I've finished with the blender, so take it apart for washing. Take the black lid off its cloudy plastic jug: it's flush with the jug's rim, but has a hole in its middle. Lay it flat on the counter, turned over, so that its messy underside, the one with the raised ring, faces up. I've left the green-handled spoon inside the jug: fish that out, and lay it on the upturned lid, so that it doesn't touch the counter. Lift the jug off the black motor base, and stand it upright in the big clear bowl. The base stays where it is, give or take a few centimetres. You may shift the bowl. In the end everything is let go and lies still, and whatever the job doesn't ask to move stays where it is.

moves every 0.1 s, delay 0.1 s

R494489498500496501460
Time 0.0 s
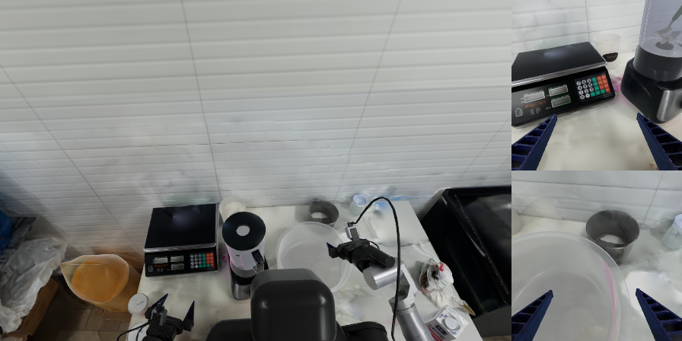C548 R581757380476560576596503528104e614726268 L425755324522529593597502476104e412691207

R487478497500493502460
R479460496500488502460
R470449493499483503460
R466442494500482502460
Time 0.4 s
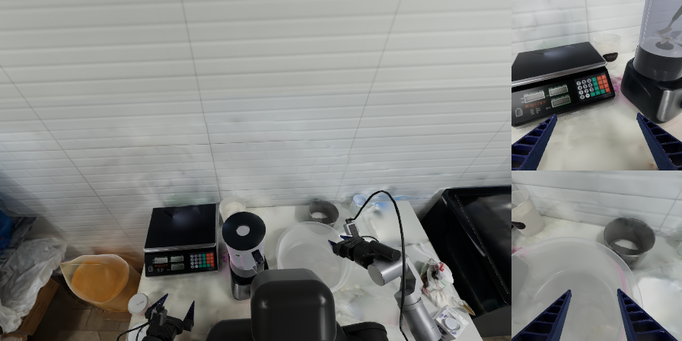C548 R573746378463560570591508541050e618721272 L425755324522529593597502476104e412691207

R465443494499482501460
R462444493499482501473
R460445493499482501490
R457452492498483499500
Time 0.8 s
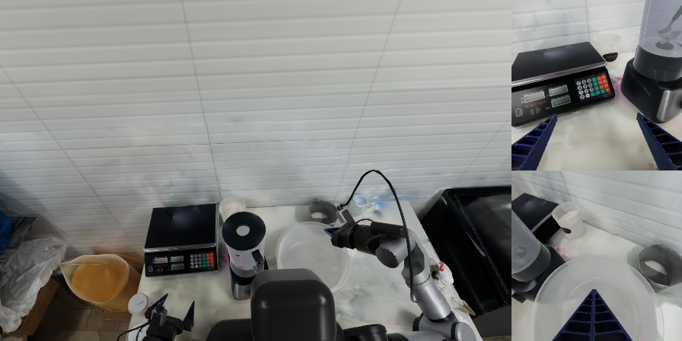C548 R560726375446560559579511561000e623710284 L425755324522529593597502476104e412691207

R458456494498485498500
R459463493497487497500
R460467494497489496500
R459472494498490495500
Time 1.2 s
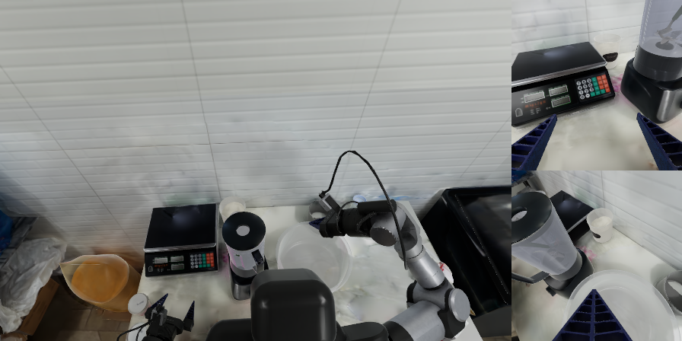C548 R540707372436565541562513577000e618695305 L425755324522529593597502476104e412691207

R457475494498490495500
R453479492497491493500
R450481492497493491500
R444487493497494488500
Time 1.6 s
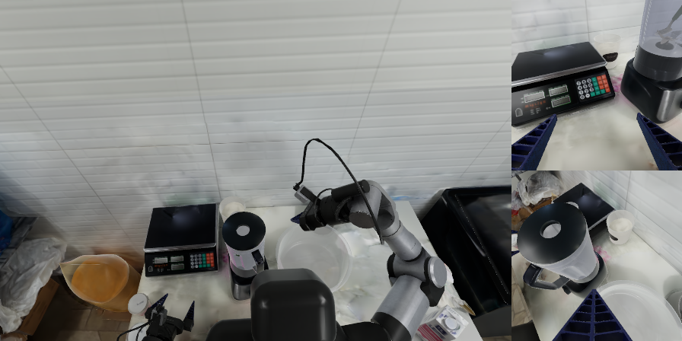C548 R522697369437572529553512584000e604683322 L425755324522529593597502476104e412691207

R440492493497496485500
R439501493497498483500e430455522
R440506494498500482500e427455511
R457509497499501486500
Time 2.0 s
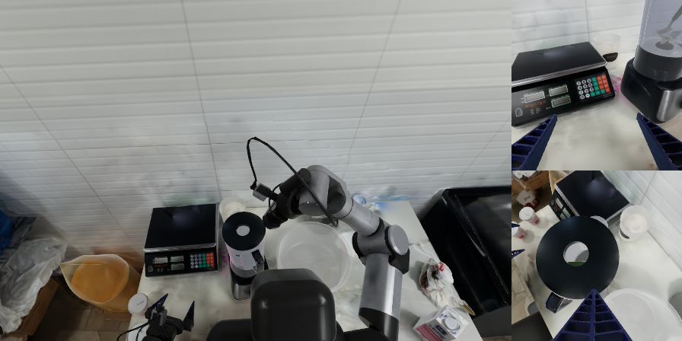C548 R497696366453585523551505586000e579669334 L425755324522529593597502476104e412691207

R472507498499502490500
R488504501499502495500e481487497
R495501500e496491497
R501499502
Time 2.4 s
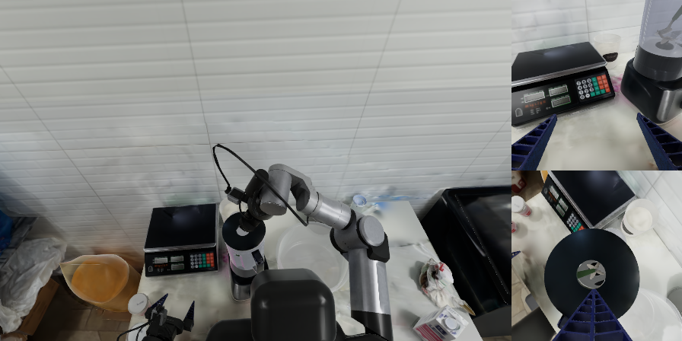C548 R487698366464591522552500585000e563661335 L425755324522529593597502476104e412691207

R500500499
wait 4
R496510500
R492519500
R489530501
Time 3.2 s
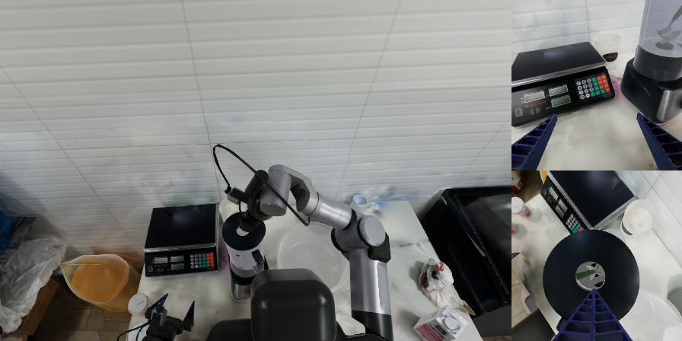C548 R486700366464590522552500585000e563661335 L425755324522529593597502476104e412691207

R487534503e497510503
R490530503e497507502
R494522504
R494516503
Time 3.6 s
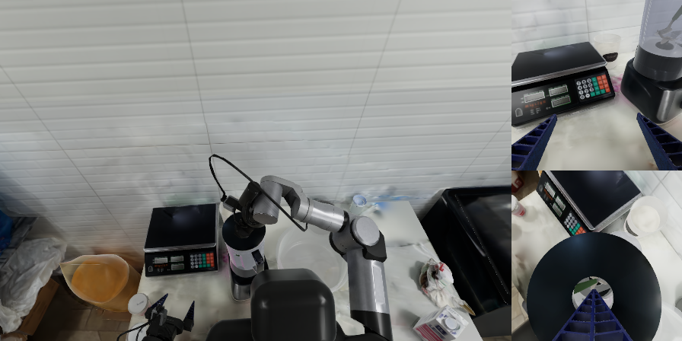C548 R481712367464591522552500585000e562665336 L425755324522529593597502476104e412691207

R496513503
R498507502500500500540
R499504501500500500540
R499502500500500500540
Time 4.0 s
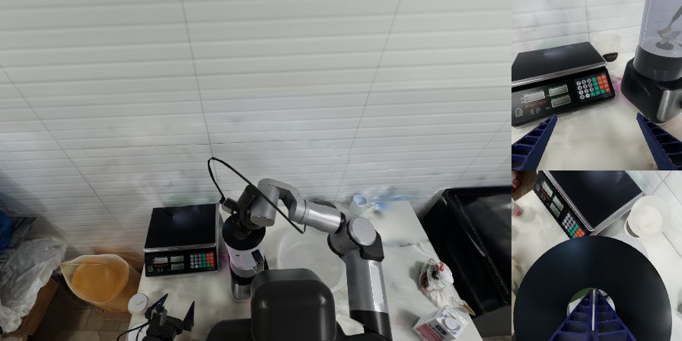C548 R480716368464591523553500585005e561667337 L425755324522529593597502476104e412691207

R499502500500500500540
R499496499500500500540
R500489499500500499540
R500479500500500499540
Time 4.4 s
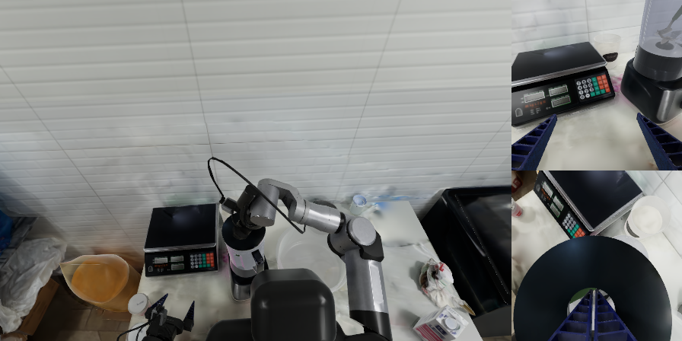C548 R480715368464591522553500585006e561667336 L425755324522529593597502476104e412691207

R499472501500500500540
R499473500500500501540
R499477500500500501540
R500487500500500500540
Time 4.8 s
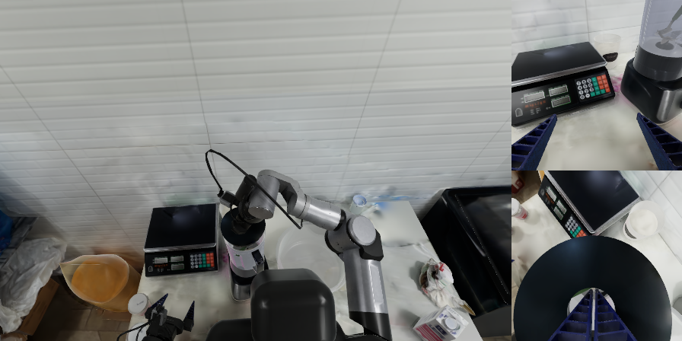C548 R480706368464591522553500585006e559662335 L425755324522529593597502476104e412691207

R500495500501500500540
R500499500501500500540
R500499500500500500540
R500499501500500500540
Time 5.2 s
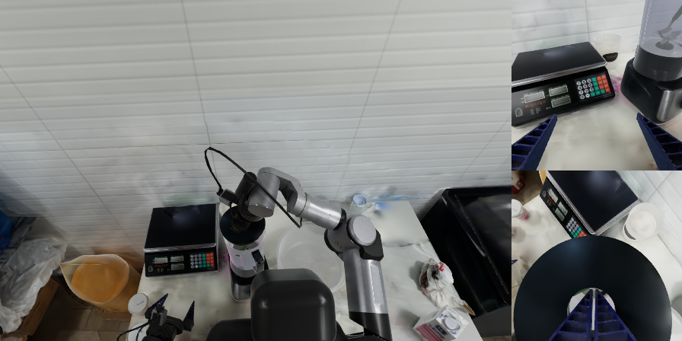C548 R480704368464591522552500585006e558661335 L425755324522529593597502476104e412691207

R501499501500500500540
R500499500500500500540
R500499500500500500540
R494495501498502504540 L500492505499502496460
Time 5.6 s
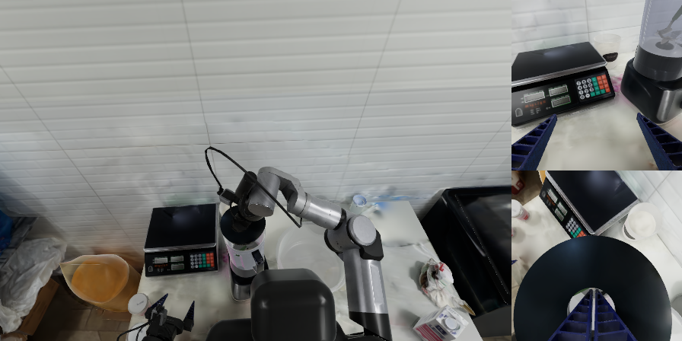C548 R480703368464591522553500585006e558661335 L425755324522529593597502476104e411691207

R488491503496505509540 L500484510498503491460
R479485505493509516540 L501472518497506486460
R475482507490512520540 L502464523495508481465
R475481508489512521540 L503461526494509479478
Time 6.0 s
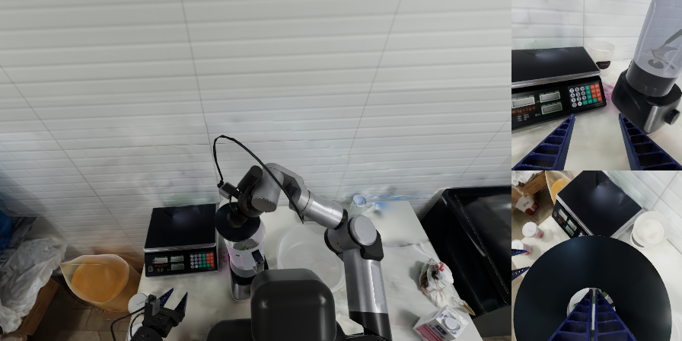C548 R473699370452585520559515579006e559662335 L425747330533528590594484471051e402683215

R476483508488512522540 L503463525493508479492
R478485507488512522540 L503466525492507480500
R481487507488512522540 L504468524492506481500
R482488506487511522540 L505469524492505482500
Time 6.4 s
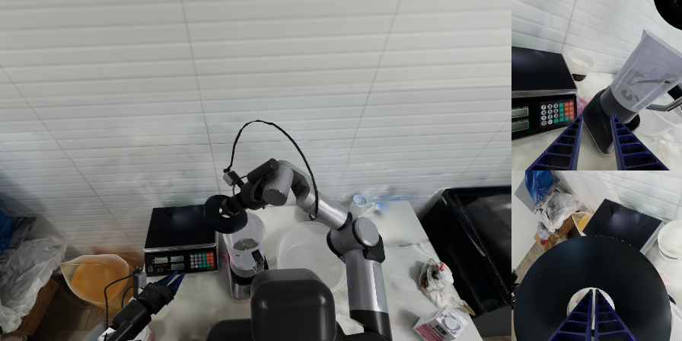C548 R463691373430569518562547563006e563669337 L427731340551524583580451465037e391668233

R484490507487511522540 L506470523492505482500
R486491507487511522540 L508472523492505482500
R487492506487510521540 L508473524491504482500
R488493506487510521540 L510473525490503482500
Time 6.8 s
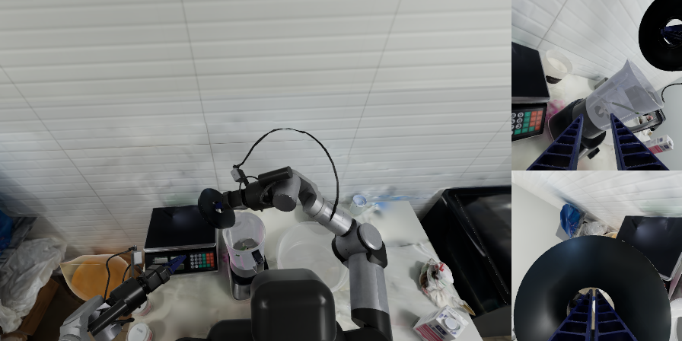C548 R457687375415549520553573544006e568678338 L431720349561520577563429468037e387663245

R489494506487510522540 L511473525489503482500
R490496505486510522540 L514473525488503481500
R491497505486509522540 L515473526487503481500
R492497504487508521540e498541491 L516475526487503482500
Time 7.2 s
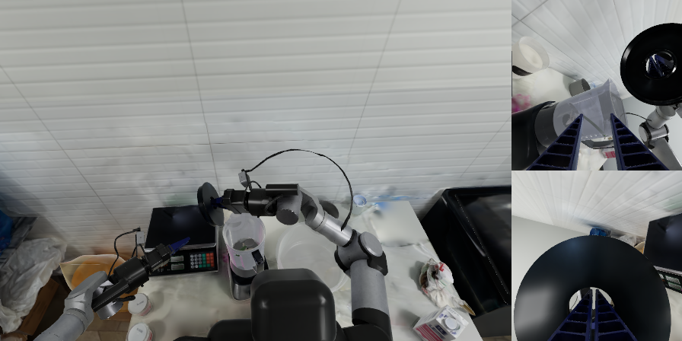C548 R452683379406521528527594519006e573693336 L437708360570514570535408483037e386661257

R493499505487508520540e494542489 L517476525488502484500
R495498503490506516540 L513482519491502488500
R498500502493504511540 L509488513494501492500
R499498501496502506540 L504494507497500496500
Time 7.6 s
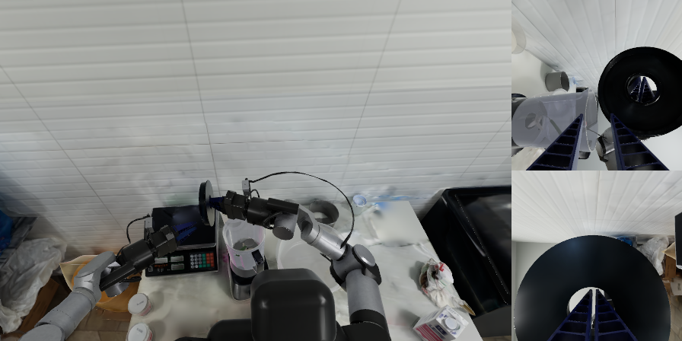C548 R449683381407502536503600502007e571707332 L443700369575510566514401499037e385662266

R500500500499500502540 L502497503
R500499500500500500540
R500500500500500500540
R500500500500500500540
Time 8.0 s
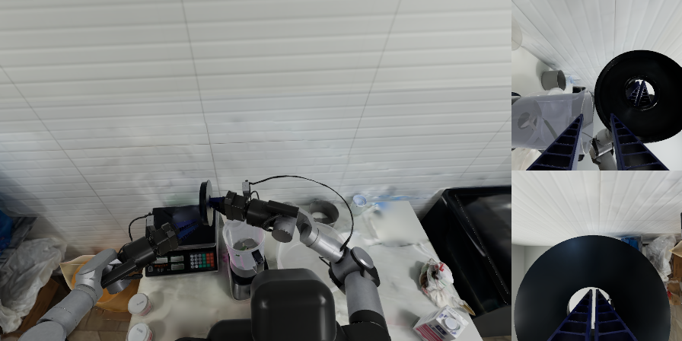C548 R449683381407500537500600500007e571709331 L444699370575509565512401501037e385662268

R500499500500500500540
R500500500500500500540
R500500500500500500540
R500500501500500500540
R500500501500500500540
R500500500500500500540 L508501508500500500493
R500500500500500500540 L516502517500501500493
R500500500500500500540 L520502518
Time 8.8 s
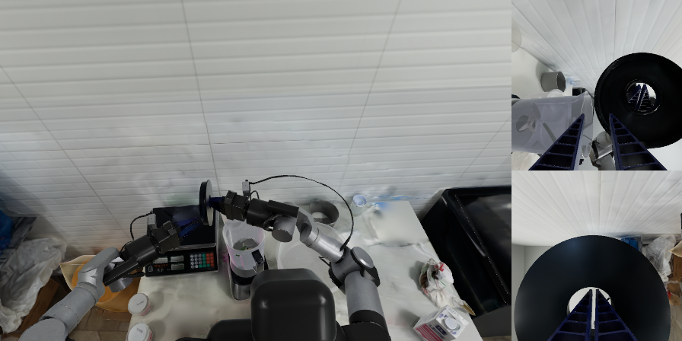C548 R449682381407500537500600500007e571709331 L446699372575509565511401501032e386662270

R500500500500500500540 L519502518
R500500500500500500540 L515502513
R500500500500500500540 L512501509
R500500500500500500540 L505501505500500501470
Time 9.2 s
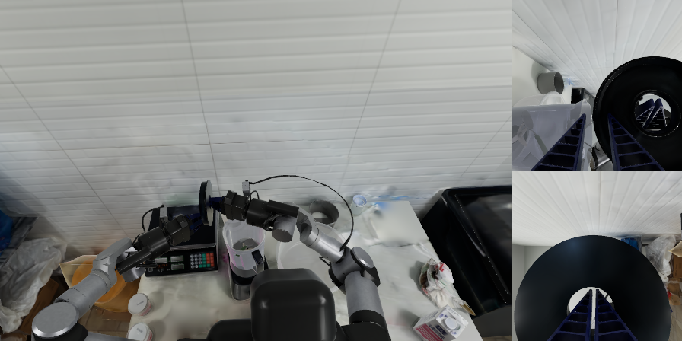C548 R449682381407500537500600500007e571709331 L453700379576509565511401501030e387663277

R500500500500500500540 L502500501500500500470
R500500500500500500540 L500500500500500500484
R500501499500500500540 L500500500500500500494
R500501499500500500540 L500501500500500500494
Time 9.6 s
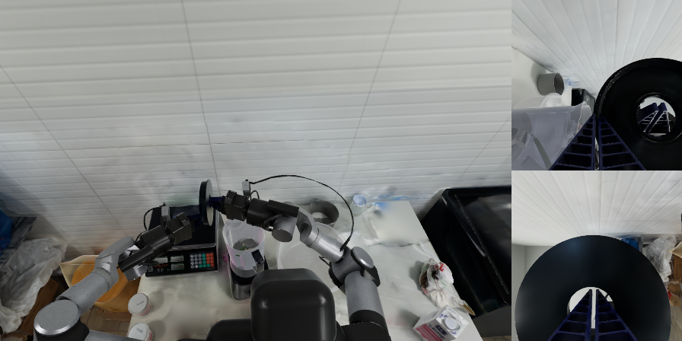C548 R449682381407500537500600500007e571709331 L454700379575510565512401501006e387663278

R500501499500500500540 L500501499500500500494
R500501500499500500540
R500501500499500500540
R500500500500500500540
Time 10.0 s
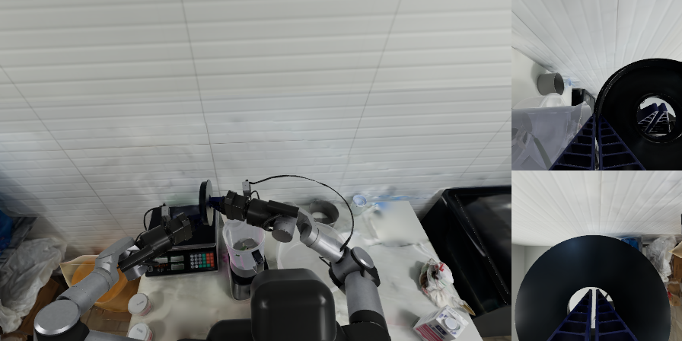C548 R449682381407500537500600500007e571709331 L454700379575510565512401501006e387663279

R500500500500500500540
R504500498500500500496
R509500497
R524500491500500500538
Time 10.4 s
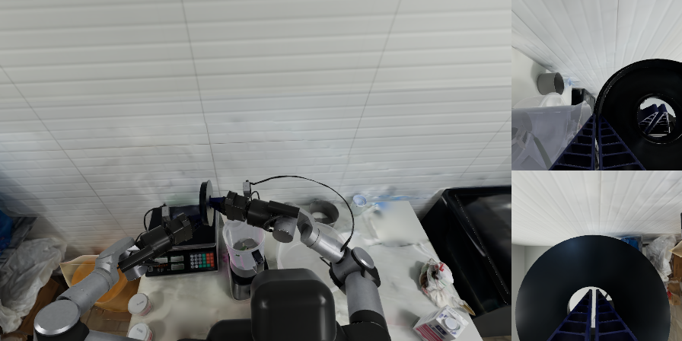C548 R450682381407500537500600500003e573709331 L454700379576510565512401501006e387663278

R537499487500500500540
R539504486505498489531 L495507491503503504494
R536509487510495479512 L490515481505506508494
R534506489513493476500 L482528469508509514494
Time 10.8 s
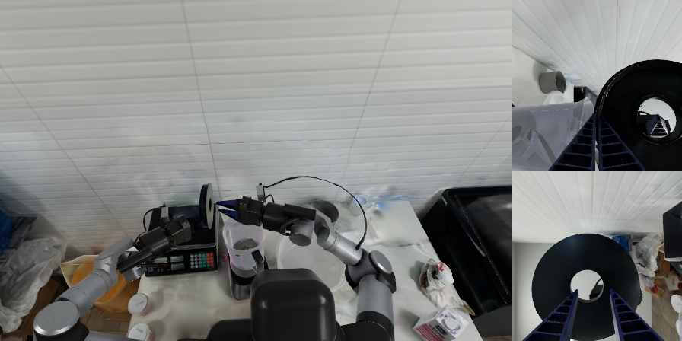C548 R464685375407510534511599503042e585707329 L453702376577511563516401497006e387663277

R534508490512493476500 L479536461512512518494
R535508491512493476500e514468501 L479541460512513519494
R536509491512493475500 L481542462512513520494
R538507492511493475500 L484542465513513520494
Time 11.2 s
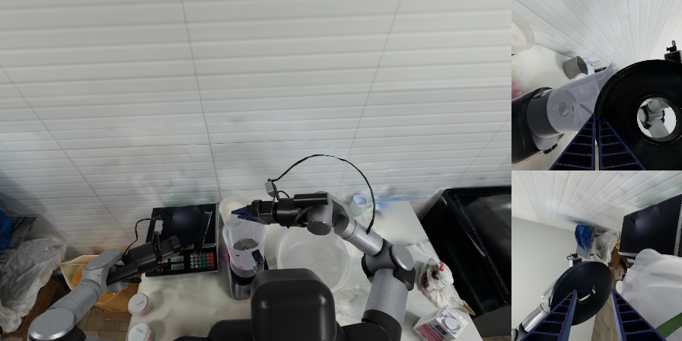C548 R478690370412538528545587522044e593692329 L445717361584522551538411475006e386663274

R540508492511492475500 L486542467512514519494
R543509492511492475500 L488543471512515519494
R545510492511492475500 L490543474512514519494
R547509492511491475500 L494543476512514519494
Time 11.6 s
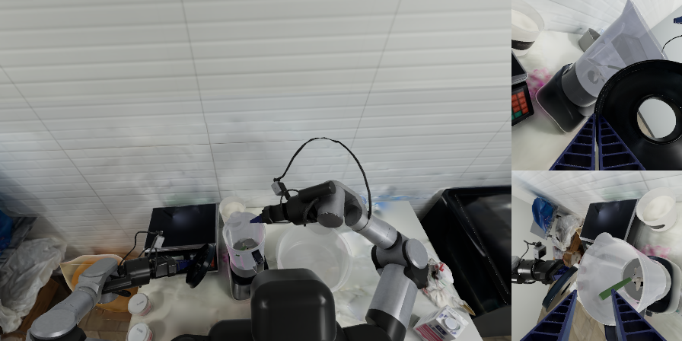C548 R493694366426562525567564538044e597680328 L440732349585535540552430451006e385664273

R550510491510491475500 L496544478513515519494
R553511491509491475500 L498545480512516519494
R556511491509490475500e510484490 L500546482512515519494
R557511491509490476500 L503546485512516518494
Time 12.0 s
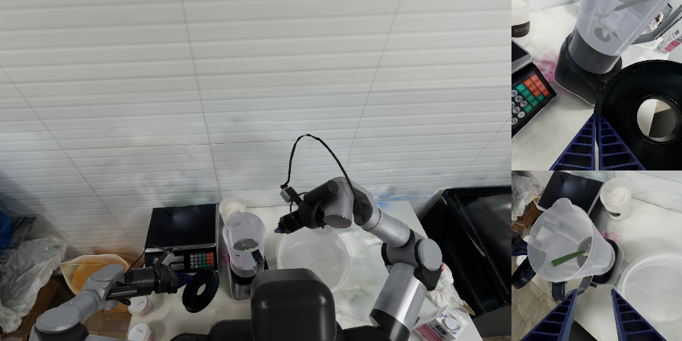C548 R517700361453584527578526557044e600670325 L437753340579554530554462425006e385665275

R558511491508491476500 L504547486512516518494
R545509493506493482500 L506547490512516518494
R531505496504495488500e514483483 L508548490512516518494
R516502499502498494500e510483486 L511549494512516518494
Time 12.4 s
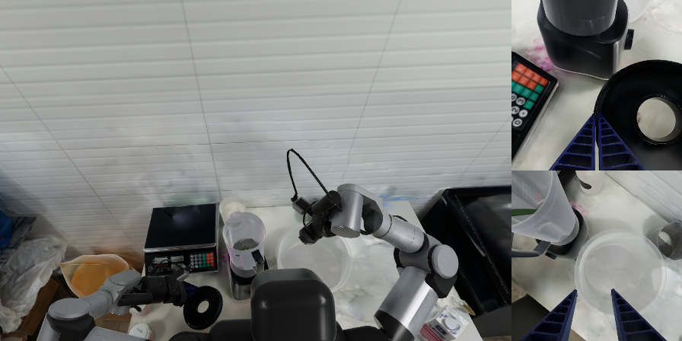C548 R538704357476592530574497567044e605666320 L438773335568569525541493409006e386669281

R505500501 L512550495511516517494
L510545497507510510494
L505542497502503503494
Re502489493 L499532499
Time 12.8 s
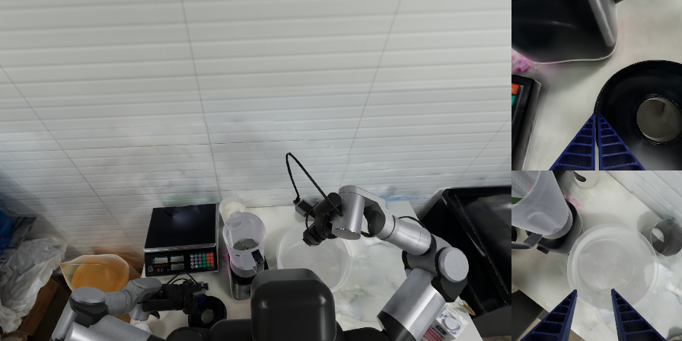C548 R541705357479593531573494568044e607662317 L442790334558578524524512404006e387676289

Re503488492 L498522500
L498515502
L500513500
L501507500
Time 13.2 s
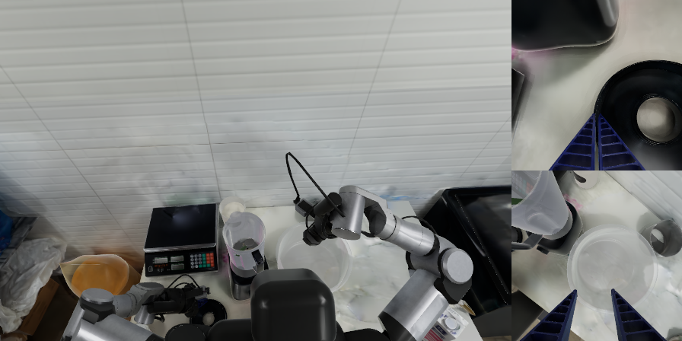C548 R541705357479593531573494568044e608660315 L442801334558578524524512404006e388685291

L500502500
Re502490493 L500500501500500500520
Re502490493 L500500501500500500520
L500500501500500500515
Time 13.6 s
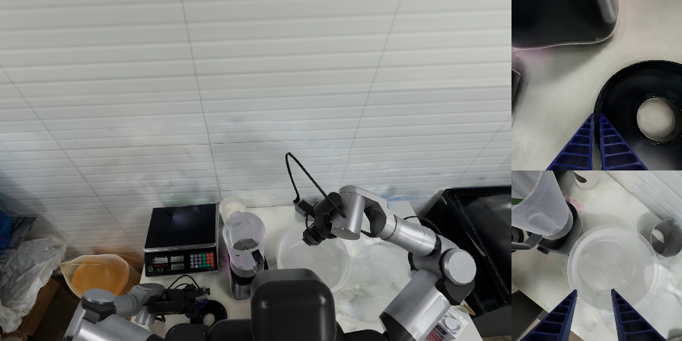C548 R541705357479593531573494568044e608658314 L442802334558578524524512404017e388686291

hold
hold
hold
hold
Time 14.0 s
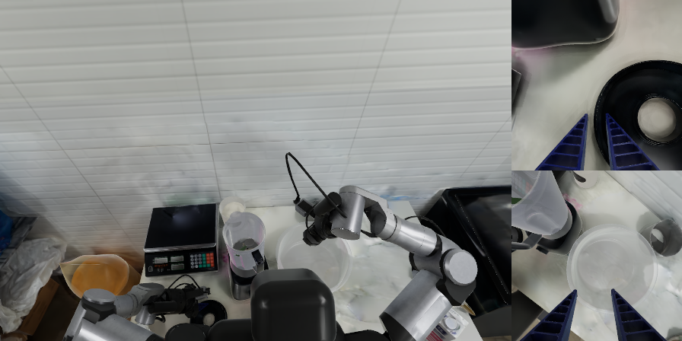C548 R541705357479593531573494568044e608658314 L442802334558578524524512404025e388686291

hold
hold
hold
L500489500
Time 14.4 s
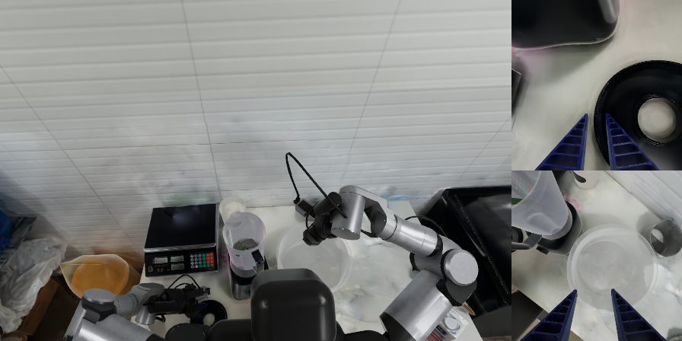C548 R541705357479593531573494568044e608657314 L442802334558578524524512404025e388686291

L500477500
L497459503499499497520
L494447504498499495520
L491441508497498494511
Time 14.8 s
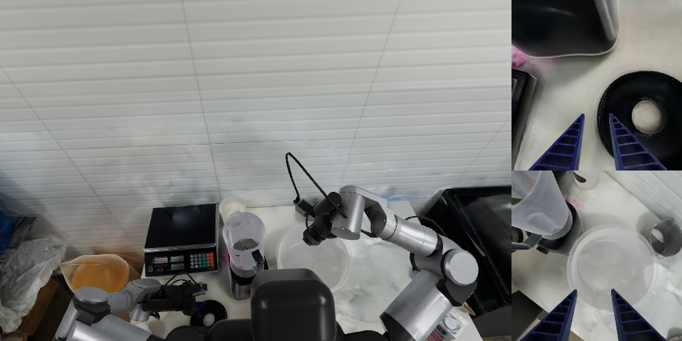C548 R541705357479593531573494568044e608657314 L440790334560577523525509404039e387677288

L492439508496497493500
L491439509497496493500
L493440510497496494500
L495439510497495494500
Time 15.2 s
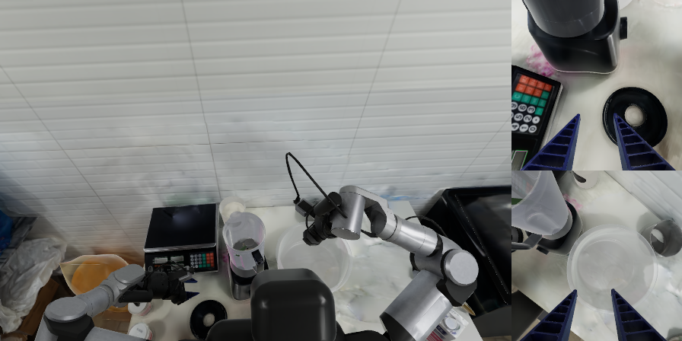C548 R541705357479593531573494568044e608657314 L437766337566573521531500405045e386665278

L496437512497494494500
L498436513497493495500
L500435514497493496500
L503440514496492497500
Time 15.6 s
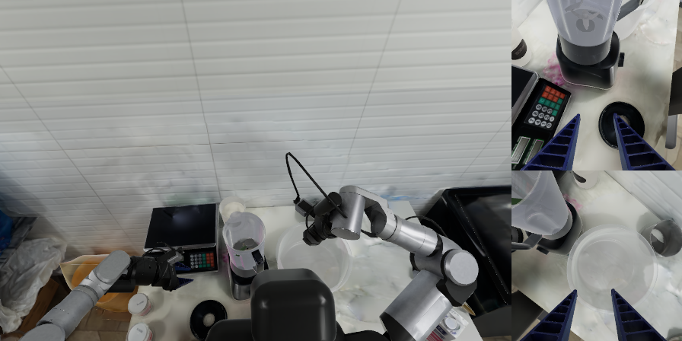C548 R541705357479593531573494568044e608657314 L435740341569569522540489409045e385663266

L505444514496491498500
L509450512496491499500
L511455512497491500500
L514461511496491502500
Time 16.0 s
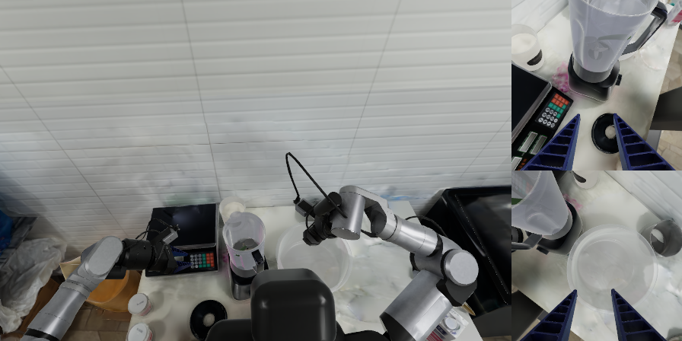C548 R541705357479593531573494568044e608657314 L438719346567569526553481417045e385662264

L516465510496491503500
L519470509496491504500
L520474509496491504500
L523479508495491505500
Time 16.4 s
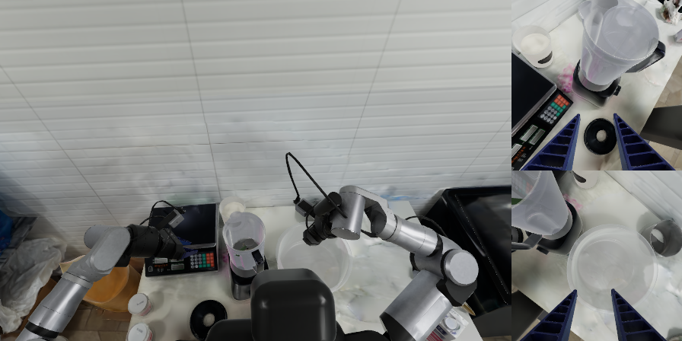C548 R541705357479593531573494568044e608657314 L443707349561574531564477427045e386660267

L523482508495491506500
L526486507495491507500
L527488508495491507500
L530491507495491508500
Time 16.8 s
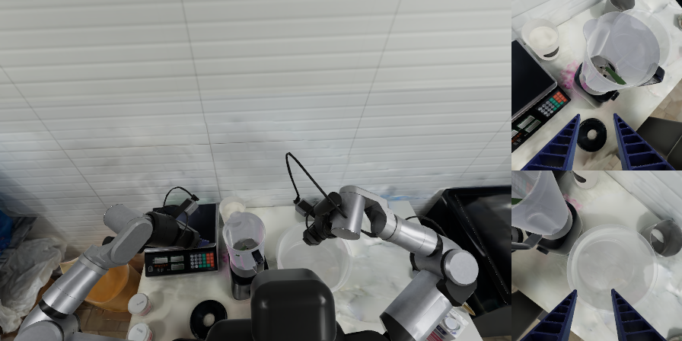C548 R541705357479593531573494568044e608657314 L454699353547582532578478442045e391653277

L530494509494489509500
L535498509493488511500
L538500510493487513500
L539504509493488513500
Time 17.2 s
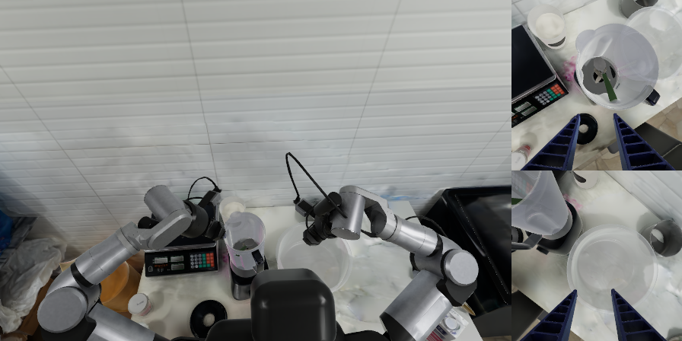C548 R541705357479593531573494568044e608657314 L467698357529591530590485459045e403643292

L539507510493489512500
L528507508495492509500
L519504505497494506500e539484509
L508502503498496503500e521488500
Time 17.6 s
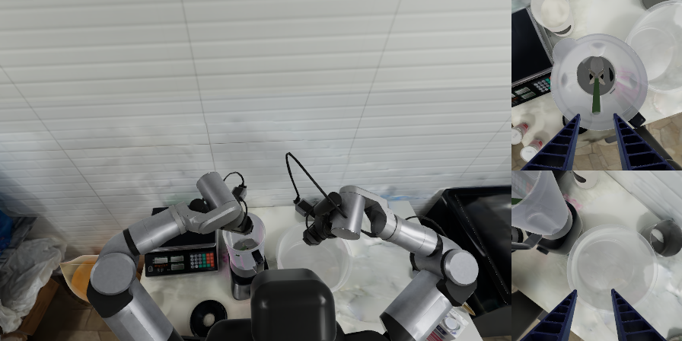C548 R541705357479593531573494568044e608657314 L481701359510596525596497473045e423634304

L502499503
hold
hold
hold
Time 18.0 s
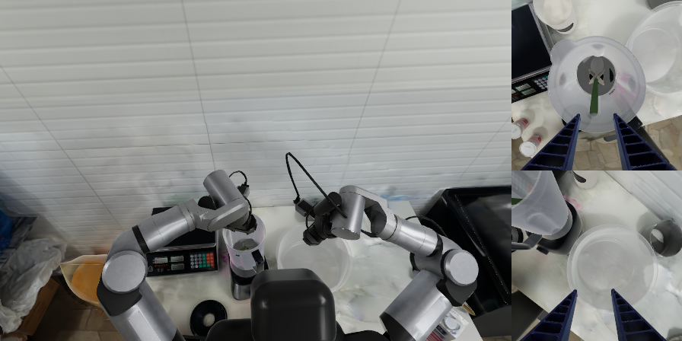C548 R541705357479593531573494568044e608657314 L482701360508597524597498476045e428632305

L499513498495503502481
L498526496490505504481
L496542495485505505489
L495550494482505506500
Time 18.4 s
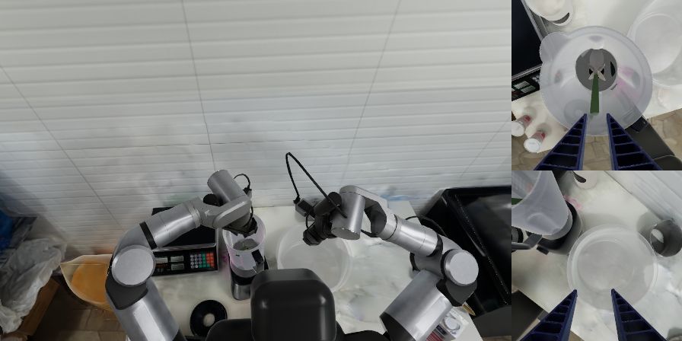C548 R541705357479593531573494568044e608657314 L482708359505599515596500471027e431634309

L495548494486503505500e521514520
L497541496491501502500e515509512
L496528499496500501500
L498522499
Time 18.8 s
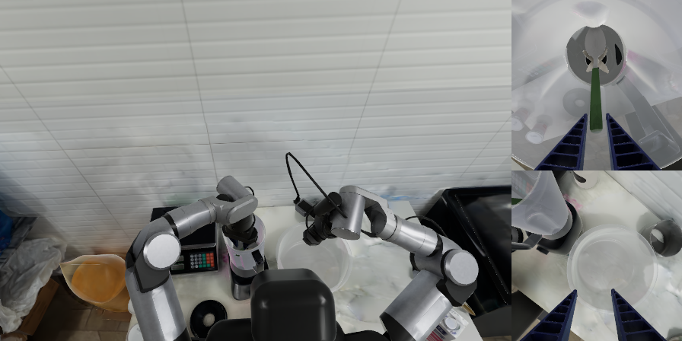C548 R541705357479593531573494568044e608657314 L481724357500600498594500466026e438639316

L500518499
L500517498
L499510499500500501474
L499504499500500501474
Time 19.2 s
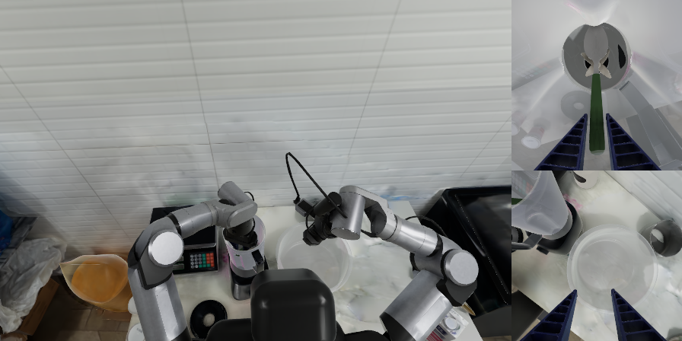C548 R541705357479593531573494568044e608657314 L480732357500600497594499467026e438642318

L500501500500500500484
L500501500500500500484
L500501500500500500484
L500492500
L500484500
L500475499502500500490
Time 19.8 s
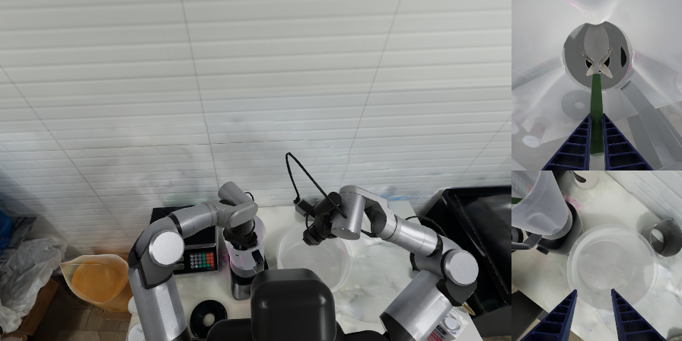C548 R541705357479593531573494568044e608657314 L480731357499600497594500467016e438641317

L500472498503500500490
L500463494508500499490
L500455490512500499490
L501450487516501500490e487465455
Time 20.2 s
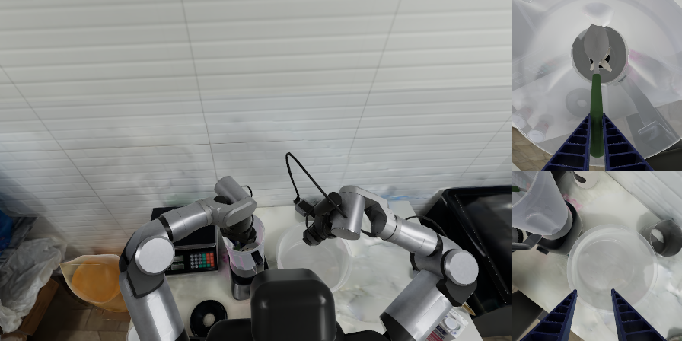C548 R541705357479593531573494568044e608657314 L479718355499600505595502468016e435635310

L500450485519501500490e488467449
L498450489522501500490
L499453494522501500490
L501466496516501500490
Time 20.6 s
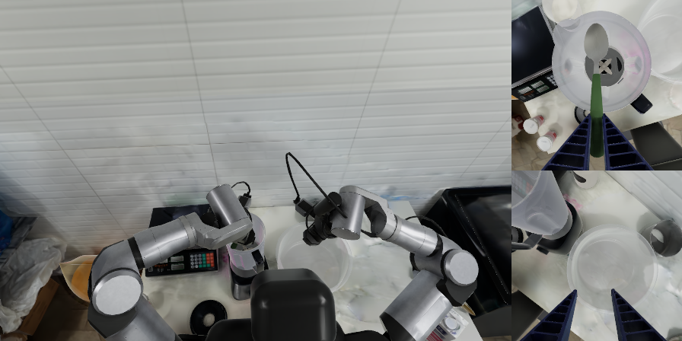C548 R541705357479593531573494568044e608657314 L479698351500594533595511470016e429624293

L501476498511501500490
L500489499506501500490e501494485
L501496499e503495490
hold
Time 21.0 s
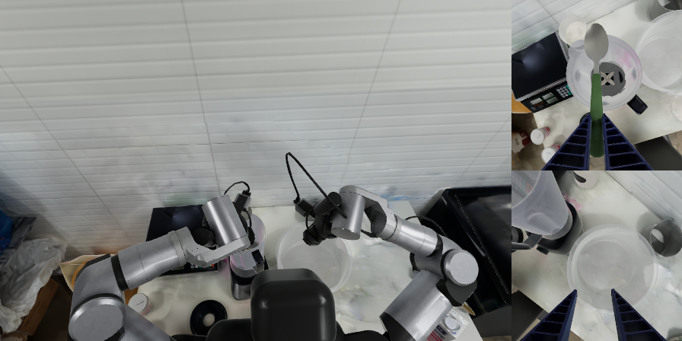C548 R541705357479593531573494568044e608657314 L479689351501589546594514471016e427621284

hold
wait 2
L488500502500501498490
L476500504499502496490
L457502506499504492490
